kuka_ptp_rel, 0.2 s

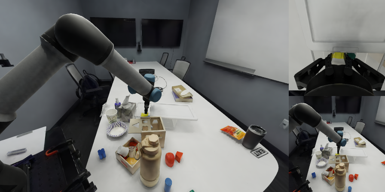R joints -186 -37 81 -135 -83 45, 739 94 94, 3 13 -99, -77 -63 -10, 42. Camera 215 -412 592, 63 63 -45, 71 -71 0

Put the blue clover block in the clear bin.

PTP_REL {A1 -0.64, A2 -5.66, A3 2.48, A4 3.25, A5 0.01, A6 -0.65}
GRIP(42.0)
